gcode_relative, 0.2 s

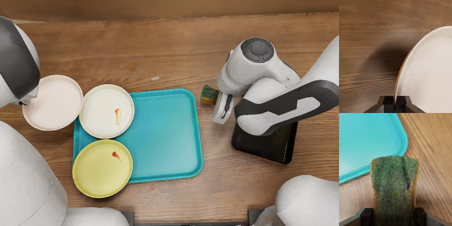R 387 -103 92, 4 13 -99, 95 -31 0, 43. L 376 503 113, -1 -35 -94, -1 -94 35, 3. Camera 29 37 905, 36 2 -93, -1 -100 -3

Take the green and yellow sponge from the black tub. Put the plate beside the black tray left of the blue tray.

T1 G91 G1 X-0.1 Y-0.4 Z0.0 A0.0 B0.0 C0.0 S0.0
T2 G91 G1 X10.4 Y33.6 Z-15.7 A0.0 B0.1 C-0.3 S0.0
